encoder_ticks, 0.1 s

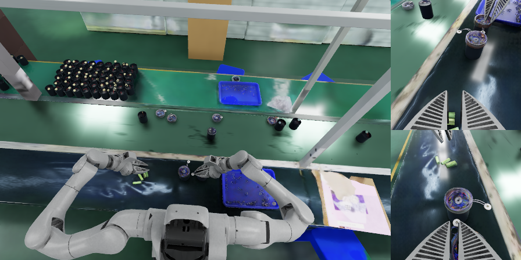R joints -57 -60 -25 -137 24 -52 54, 362 -27 109, 6 66 -75, 99 -11 -1, 12. L joints 122 68 -46 -124 -31 32 -62, 360 271 132, 25 -57 -79, -92 -40 0, 22. Camera -129 -20 1301, 55 2 -83, 6 -100 2
1399,1361,1760,490,2327,1454,2659,12,3441,2823,1524,634,1699,2410,1346,22

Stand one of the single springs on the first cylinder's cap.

1469,1404,1702,509,2302,1439,2674,5,3441,2823,1524,634,1699,2410,1346,22
